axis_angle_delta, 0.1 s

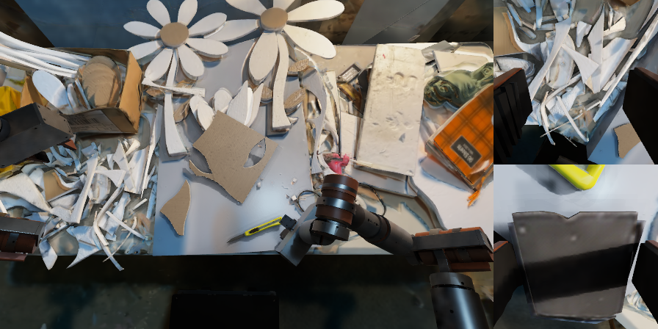R 517 -212 100, 1 0 -100, 78 -63 0, 65. L 683 357 263, 12 7 -99, 50 -87 0, 54. Base. Camera 500 -73 783, 29 -1 -96, 2 -100 1

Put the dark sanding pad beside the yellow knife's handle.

right position: -0.2 -0.1 -0.2; rotation: -0.94 0.33 -0.10 0.5; gripper: 5.4
left position: 0.0 0.0 0.0; rotation: 0.31 -0.38 0.87 0.1; gripper: 5.3
base: 0.0 0.0 0.0
